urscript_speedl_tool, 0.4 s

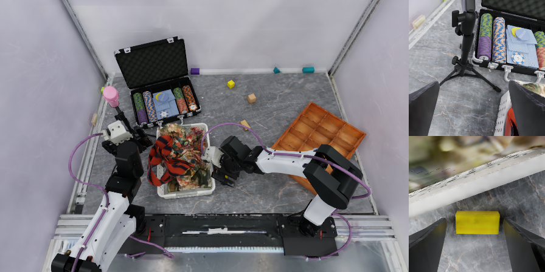R 55 940 353, -53 84 12, 25 1 97, 69. L -287 777 441, -34 21 92, 91 -18 38, 84. Camera 960, -2 87 49, 100 2 0

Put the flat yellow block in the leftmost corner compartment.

speedl(in_tool([0.002, 0.000, 0.000, 0.00, 0.00, 0.00]), a=5) # right
rq_move(49) # right
speedl(in_tool([0.000, 0.000, 0.000, 0.00, 0.00, 0.00]), a=5) # left
rq_move(0) # left
